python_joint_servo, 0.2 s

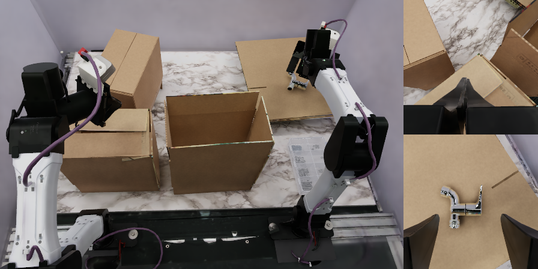R joints -2 99 86 -26 22 16, 474 -374 200, 70 -39 -60, -48 -88 1, 84. L joints 1 57 79 -53 38 19, 246 219 346, 69 -59 -42, -65 -76 0, 0. Camera -193 53 933, 50 -6 -86, -5 -100 4
right.servo_j([-0.037, 1.737, 1.503, -0.449, 0.382, 0.271])
right.gripper.move(0.084)
left.servo_j([0.013, 0.991, 1.387, -0.933, 0.656, 0.338])
left.gripper.move(0.000)

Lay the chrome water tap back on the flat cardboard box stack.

right.servo_j([-0.042, 1.668, 1.525, -0.532, 0.378, 0.268])
right.gripper.move(0.085)
